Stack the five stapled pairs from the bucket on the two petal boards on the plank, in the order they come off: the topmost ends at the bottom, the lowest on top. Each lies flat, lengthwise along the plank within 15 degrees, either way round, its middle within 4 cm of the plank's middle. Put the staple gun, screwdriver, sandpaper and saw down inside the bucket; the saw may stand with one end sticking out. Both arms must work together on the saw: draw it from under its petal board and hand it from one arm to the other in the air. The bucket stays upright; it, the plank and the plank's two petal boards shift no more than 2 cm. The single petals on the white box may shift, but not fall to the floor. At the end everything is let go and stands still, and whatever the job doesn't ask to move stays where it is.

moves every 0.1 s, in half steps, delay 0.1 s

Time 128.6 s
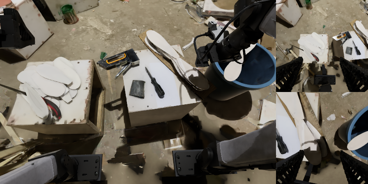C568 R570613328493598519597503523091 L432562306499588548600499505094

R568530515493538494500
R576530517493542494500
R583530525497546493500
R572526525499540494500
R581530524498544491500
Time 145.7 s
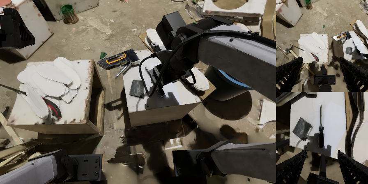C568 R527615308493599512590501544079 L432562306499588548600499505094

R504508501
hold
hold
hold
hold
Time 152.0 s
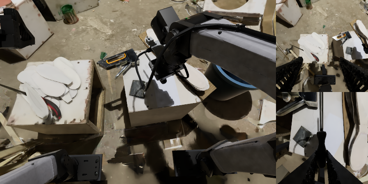C568 R524614315492598516589499545024 L432562306499588548600499505094

R599482496492524490500
R592490500496522491500
R590494508498522491500
R591496513500520492500
R597500514500522490500
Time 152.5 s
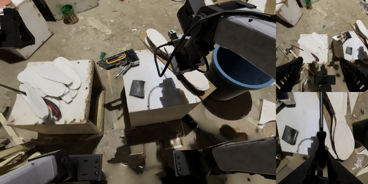C568 R540612317497599514595499530024 L432562306499588548600499505094

R574500509500516490500
R571502512502516490500
R576506517502516490500
R595508524502522490500
R578510520500518490500
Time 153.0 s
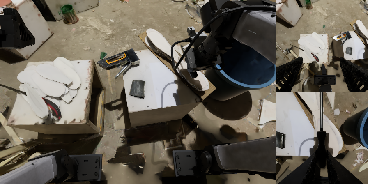C568 R555612320500599514598497518024 L432562306499588548600499505094

R574512525500516490500
R577514530500516490500
R592514535503522488500
R578514528503518488500
R576514527503516488500
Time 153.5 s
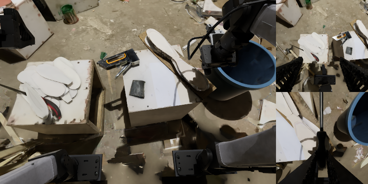C568 R569613324504599513600495504024 L432562306499588548600499505094

R579514530502518490500
R596514536505522489500
R580514528503518488500
R578514526503518488500
R582514529502518490500
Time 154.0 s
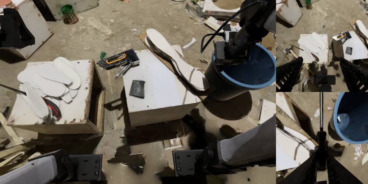C568 R582615328508599514599493492024 L432562306499588548600499505094

R597516532502524490500
R583514525500520490500
R579516522500520490500
R581516524500520490500
R596518528501524488500
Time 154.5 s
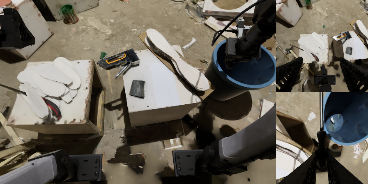C568 R595616333512598514598491481024 L432562306499588548600499505094

R582518519500522490500
R582518517498524489500
R583518521500524490500
R597518526500528490500
R580522510496526491500
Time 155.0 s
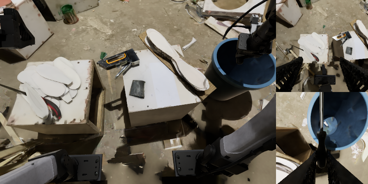C568 R609617339517597515595488470024 L432562306499588548600499505094

R578522508495526493500
R580522508495528493500
R588524510495530495500
R574526498491526496500
R564528490488524497500
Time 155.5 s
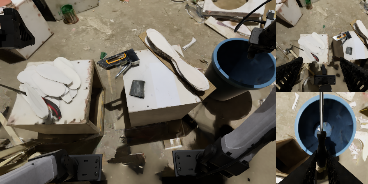C568 R624618346522596517590487458024 L432562306499588548600499505094

R550528487488522497500
R546526488490520498500
R544526485490520498500
R540526485488518497500
R535526483488516497500
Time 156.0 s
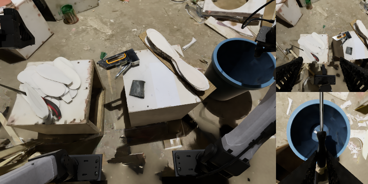C568 R633619348524596515586486451024 L432562306499588548600499505094

R531526482488516497500
R527528481490514500500
R531526482490516500500
R531528482490516500500
R525528481490514500500
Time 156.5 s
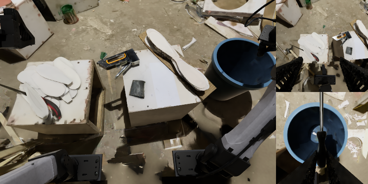C568 R636619350526596514584486447024 L432562306499588548600499505094

R517528477488512499500
R514526476488510499500
R513524478488510497500
R513526480490508498500
R513526480490508498500
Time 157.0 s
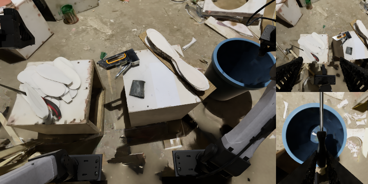C568 R638619349526596513583485446024 L432562306499588548600499505094

R510524482492508500500
R507520485492506500500
R503512488496504501500
R501502496
R498496500
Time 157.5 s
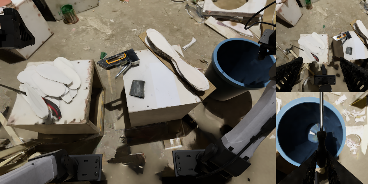C568 R639623347527596508580482443024 L432562306499588548600499505094

R498496500
R498496500
R498496500
R498496500
R498496500
R498496500
R498496500
R498496500
R500494502
R500492502
R500490502
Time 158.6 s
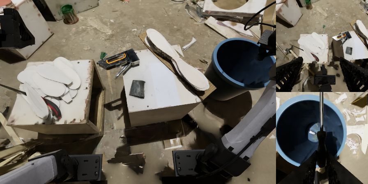C568 R639624347526596507580482443024 L432562306499588548600499505094

R502490502
R500490502
R500492502
R500492502
R505520503497484497500
R511550505493468494500
R517576506489454493500
R526586514490446490500
R532588524492442488500
R533600528492440488500
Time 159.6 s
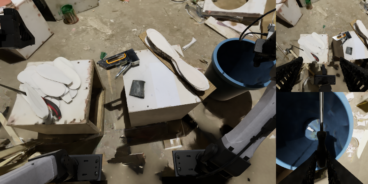C568 R640632344525597505590479461024 L432562306499588548600499505094

R530618523488440489500
R527636518486440491500
R526642514483440492500
R526640514483438492500
R525634516486438491500
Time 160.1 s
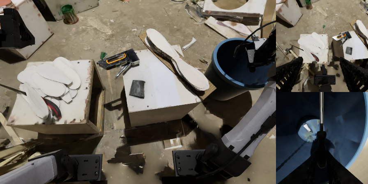C568 R644647346528596508596473494024 L432562306499588548600499505094

R524630514486438491500
R522632513485438493500
R520634511485438493500
R520634513485438493500
R523624517488438491500
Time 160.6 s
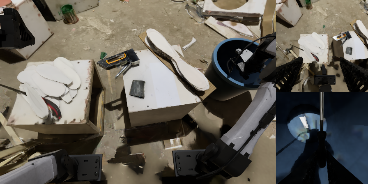C568 R647667346528596507591471530024 L432562306499588548600499505094

R522616521494450490500
R518614520497462493500
R511612517499474496500
R505606513500484498500
R500596508502490498500
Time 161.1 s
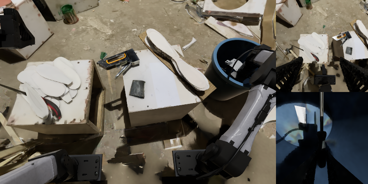C568 R651684347529595509580471552024 L432562306499588548600499505094

R500572508504494499500
R500564508504494499500
R502560511504496499500
R500564508
R495566503
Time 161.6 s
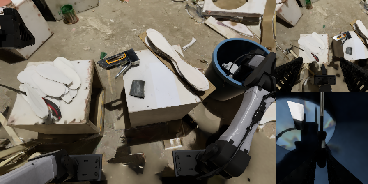C568 R651691348530595510579470554024 L432562306499588548600499505094

R492568498
R492564498
R494562501
R494560501
R494554501
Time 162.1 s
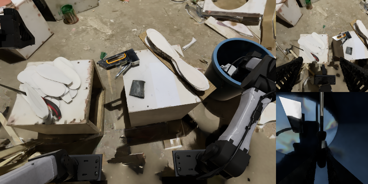C568 R651696348530595510579470554024 L432562306499588548600499505094

R492550498
R492546498
R492544498
R491546496
R491546496
R491542496
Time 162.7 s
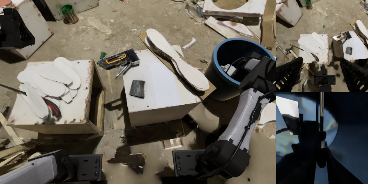C568 R652698348530595510578469554024 L432562306499588548600499505094

R492528498
R497508503
R502494509
R504490511
R503490507
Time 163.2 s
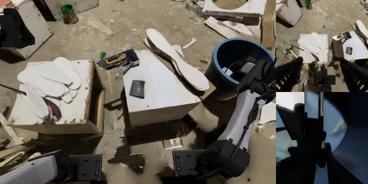C568 R650704347529595510578471555024 L432562306499588548600499505094

R503490505
R501492504
R502492502
R502492502
R500494502
R500494502
R500494502
R500494502
R500494500
R500494500
R500494500
R500494500
R500494500
R500496500
R500494500500500500521
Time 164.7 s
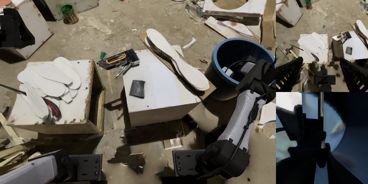C568 R650703348529595511578470555024 L432562306499588548600499505094

R500494500500500500521
R500496500500500500513
hold
hold
R498504498
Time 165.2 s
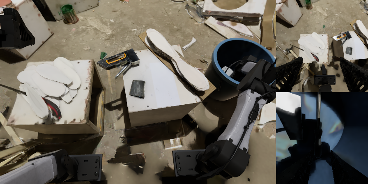C568 R651702348529595511578470555044 L432562306499588548600499505094

hold
hold
R496478501
R491452502
R489412504
R493380511
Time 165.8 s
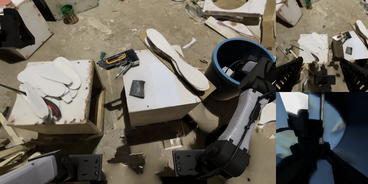C568 R649700346528596509578472555044 L432562306499588548600499505094

R495358513
R490352510
R480360499500500500500
R471370491
R466376488495500505500
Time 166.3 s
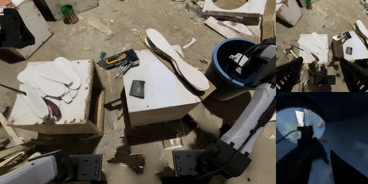C568 R651669349532593515577465554044 L432562306499588548600499505094

R466376486493502505500
R465374484493502505500
R467372484492502506500
R469370485493502505500
R474364488493504505500
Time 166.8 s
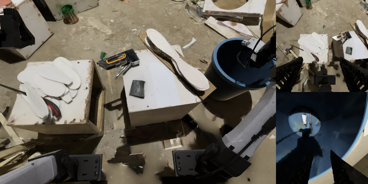C568 R648642349532593516576464554044 L432562306499588548600499505094

R464366488495504503500
R456370488495504503500
R429408478497510505500
R415440477500516508500
R413472476500520510500
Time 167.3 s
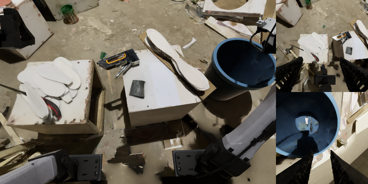C568 R642617349532593519577463552044 L432562306499588548600499505094

R411494476499524512500
R413506478502526511500
R409510477504526509500
R435502489507522504500
R440492503512522501500
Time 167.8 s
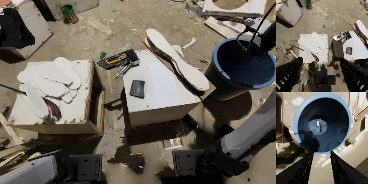C568 R622615342526596513584471545044 L432562306499588548600499505094

R441492507516526500500
R426496500514526501500
R442496503512522501500
R443492506514524501500
R442496503514526501500
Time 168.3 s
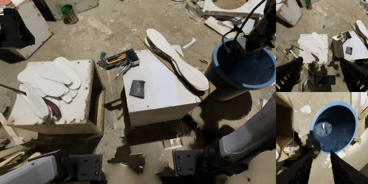C568 R608613340524596516589472536044 L432562306499588548600499505094

R427498496512528503500
R440498503510522500500
R442496503513524499500
R441498497513526499500
R430498492512528501500
